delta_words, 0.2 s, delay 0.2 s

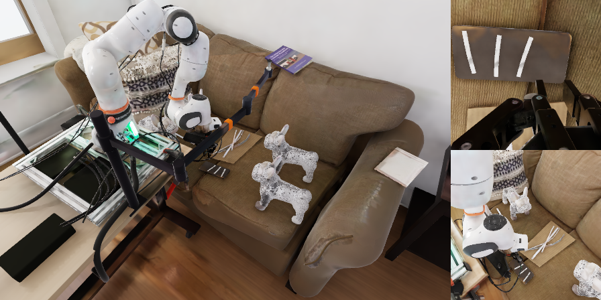R -93 1039 995, 6 99 -9, -89 9 44, 25. Camera 1138, 0 71 70, 100 0 0

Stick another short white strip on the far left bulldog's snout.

R right 12 down 13 near 23 tipaway 1 cw 16 close 1
